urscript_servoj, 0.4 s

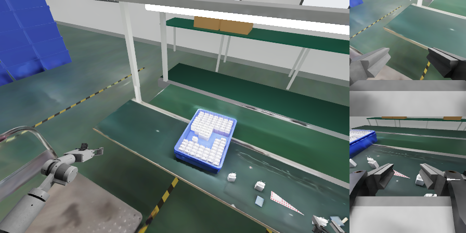R joints 46 -87 -73 -81 26 -20 6, 328 -630 146, 85 -23 -48, -26 -97 0, 55. L joints 79 96 -97 -81 12 43 -17, 689 473 161, 74 -1 -67, -1 -100 0, 74. Torso joints 176. Base. Camera 105 -1 956, 74 1 -68, 1 -100 0
servoj([0.7965, -1.5214, -1.2825, -1.4127, 0.4579, -0.3406, 0.1016]) # right
rq_move(65) # right
servoj([1.3796, 1.6810, -1.6929, -1.4219, 0.2073, 0.7563, -0.2987]) # left
rq_move(0) # left
set_torso([0.176])
set_base([0.000, 0.000, 0.0000])

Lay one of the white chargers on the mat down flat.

servoj([0.8008, -1.5179, -1.3340, -1.0890, 0.4151, -0.6835, 0.2167]) # right
rq_move(56) # right
